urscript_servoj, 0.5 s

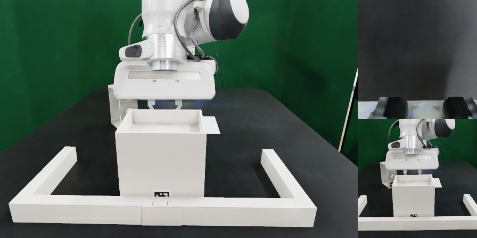R joints -25 26 27 -151 41 196 -2, 441 -39 71, 29 0 -96, -4 100 -1, 18. Camera 949 -24 244, -94 2 -33, 2 100 1
servoj([-0.4446, 0.4539, 0.4786, -2.6323, 0.7189, 3.4234, -0.0397])
rq_move(198)

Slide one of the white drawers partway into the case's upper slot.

servoj([-0.3906, 0.4438, 0.4470, -2.6137, 0.7673, 3.3975, -0.0358])
rq_move(255)
